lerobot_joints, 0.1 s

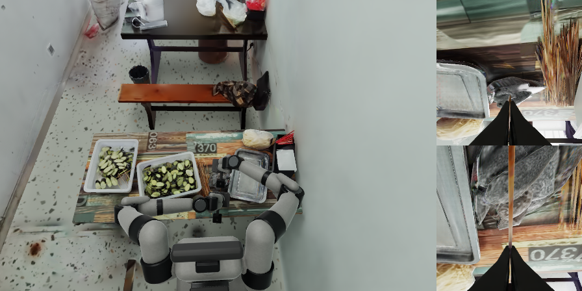R joints -51 34 -66 -91 -62 -24 -61, 485 -77 97, 31 -5 -95, 14 99 0, 1. L joints -41 34 -84 -121 -86 -7 -75, 326 -54 100, 47 -8 -88, 14 99 -1, 1. Camera -85 -16 1310, 51 -3 -86, -5 -100 1
{"right_j1.pos": -50.5, "right_j2.pos": 34.1, "right_j3.pos": -66.5, "right_j4.pos": -91.3, "right_j5.pos": -62.1, "right_j6.pos": -23.7, "right_j7.pos": -60.8, "right_grip.pos": 1, "left_j1.pos": -41.0, "left_j2.pos": 33.6, "left_j3.pos": -84.2, "left_j4.pos": -121.4, "left_j5.pos": -86.3, "left_j6.pos": -7.3, "left_j7.pos": -74.6, "left_grip.pos": 1}

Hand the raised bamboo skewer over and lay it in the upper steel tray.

{"right_j1.pos": -50.4, "right_j2.pos": 34.1, "right_j3.pos": -66.4, "right_j4.pos": -91.1, "right_j5.pos": -62.3, "right_j6.pos": -23.8, "right_j7.pos": -60.7, "right_grip.pos": 0, "left_j1.pos": -41.0, "left_j2.pos": 33.6, "left_j3.pos": -84.2, "left_j4.pos": -121.4, "left_j5.pos": -86.3, "left_j6.pos": -7.3, "left_j7.pos": -74.5, "left_grip.pos": 23}
